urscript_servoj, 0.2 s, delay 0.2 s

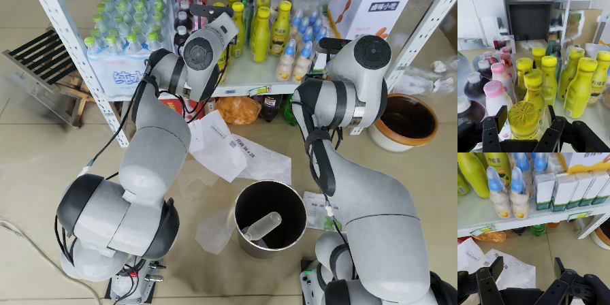R joints -20 -43 29 -129 17 124 4, 474 -231 520, 57 -3 -82, -4 -100 0, 80. L joints 49 -29 -64 -118 -13 165 -16, 645 113 563, 89 -2 -46, -3 -100 0, 66. Camera -173 11 1138, 52 3 -85, 9 -100 2
servoj([-0.3571, -0.7519, 0.5048, -2.2479, 0.2927, 2.1573, 0.0748]) # right
rq_move(27) # right
servoj([0.8615, -0.5131, -1.1255, -2.0645, -0.2195, 2.8747, -0.2773]) # left
rq_move(68) # left

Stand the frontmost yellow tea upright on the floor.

rq_move(28) # right
servoj([0.8577, -0.5164, -1.1199, -2.0723, -0.2240, 2.8792, -0.2796]) # left
rq_move(180) # left
